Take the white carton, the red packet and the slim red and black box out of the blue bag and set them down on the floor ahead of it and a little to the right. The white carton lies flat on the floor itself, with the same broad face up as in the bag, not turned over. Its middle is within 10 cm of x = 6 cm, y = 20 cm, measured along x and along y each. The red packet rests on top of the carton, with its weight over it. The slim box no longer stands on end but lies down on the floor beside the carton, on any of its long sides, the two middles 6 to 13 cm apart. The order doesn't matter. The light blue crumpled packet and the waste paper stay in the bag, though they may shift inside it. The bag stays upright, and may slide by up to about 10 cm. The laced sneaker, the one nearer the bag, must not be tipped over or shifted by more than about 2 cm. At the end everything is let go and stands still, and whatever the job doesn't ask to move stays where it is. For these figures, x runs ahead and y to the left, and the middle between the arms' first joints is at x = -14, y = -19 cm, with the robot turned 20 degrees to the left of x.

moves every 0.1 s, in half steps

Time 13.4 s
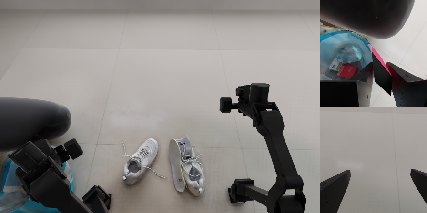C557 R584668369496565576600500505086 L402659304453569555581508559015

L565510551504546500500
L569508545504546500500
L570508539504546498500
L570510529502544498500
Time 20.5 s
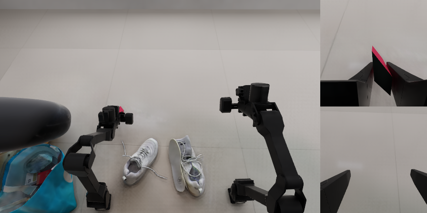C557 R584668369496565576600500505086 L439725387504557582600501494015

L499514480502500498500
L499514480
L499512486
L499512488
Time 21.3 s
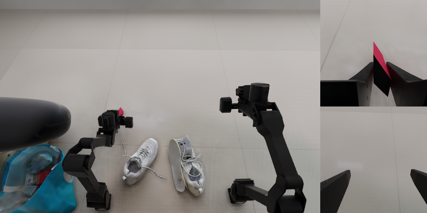C557 R584668369496565576600500505086 L439726383505552585600501494015

L499520486
L499518488
L499514490
L499516490498500500500
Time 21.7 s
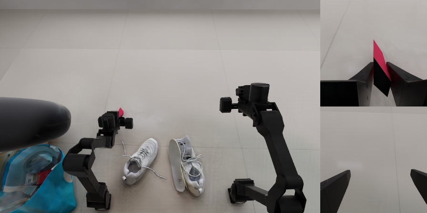C557 R584668369496565576600500505086 L439727382505552585600501494015

L499520490
L499520490
L499520490
L499520490
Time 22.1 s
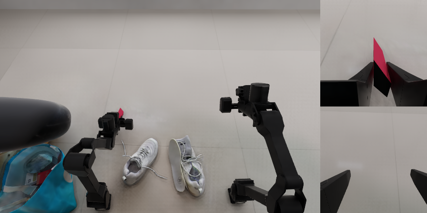C557 R584668369496565576600500505086 L439728381505551586600501494015

L499520488
L499522488498500500500
L499520490
L499520490
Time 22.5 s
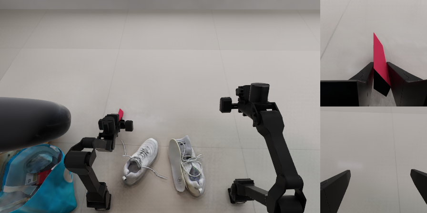C557 R584668369496565576600500505086 L439730380505550586600501494015

L499516492
L501516492
L500512494
L498510494
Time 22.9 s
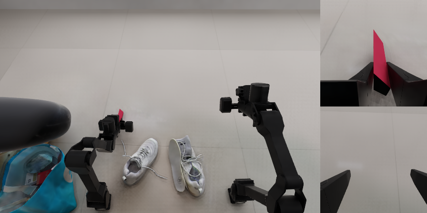C557 R584668369496565576600500505086 L439731379505551586600501494015

L498512494
L500510494
L500510494
L500506496
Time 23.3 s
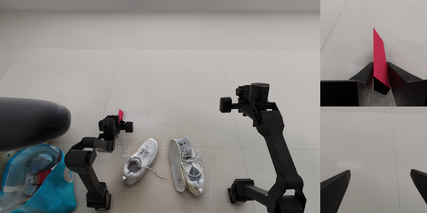C557 R584668369496565576600500505086 L439732379505552585600501494015

hold
hold
hold
hold
L500498500500500500540
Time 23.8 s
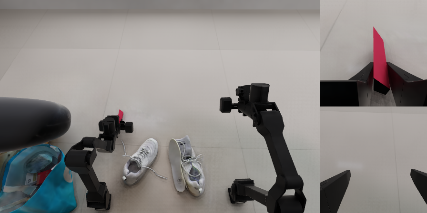C557 R584668369496565576600500505086 L439733378505553585600501494021

L500500500500500500540
L500496502502500500539
L500494504502500500518
hold
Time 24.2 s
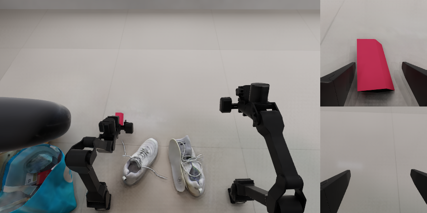C557 R584668369496565576600500505086 L439734378504554584600501494065

L500496504
hold
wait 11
L500498500
L500494502
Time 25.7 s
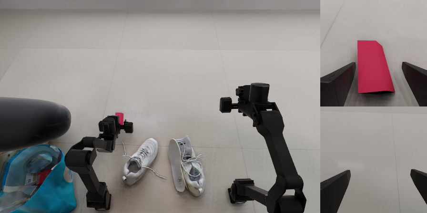C557 R584668369496565576600500505086 L439734378504553584600501494065

L500486504
L496478506
L496470506498500500500
L496462506496498500500
